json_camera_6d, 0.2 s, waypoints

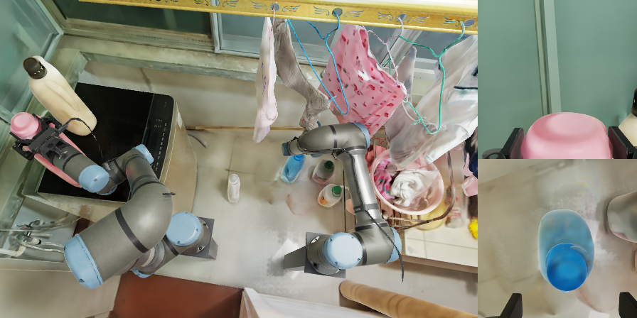R 396 -58 1858, 0 38 93, 89 42 -17, 87. L -671 -107 916, -81 -57 15, 58 -74 35, 77. Camera 2103, 0 -37 -93
{"right": {"position": [0.396, -0.058, 1.858], "rotation": [0.450, -0.827, 0.337, 0.893, 0.417, -0.168], "gripper": 0.087}, "left": {"position": [-0.671, -0.107, 0.916], "rotation": [0.088, -0.365, -0.927, 0.581, -0.737, 0.345], "gripper": 0.077}}

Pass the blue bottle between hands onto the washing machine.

{"right": {"position": [0.396, -0.059, 1.858], "rotation": [0.450, -0.827, 0.337, 0.893, 0.417, -0.169], "gripper": 0.088}, "left": {"position": [-0.670, -0.105, 0.919], "rotation": [0.087, -0.365, -0.927, 0.581, -0.737, 0.345], "gripper": 0.037}}
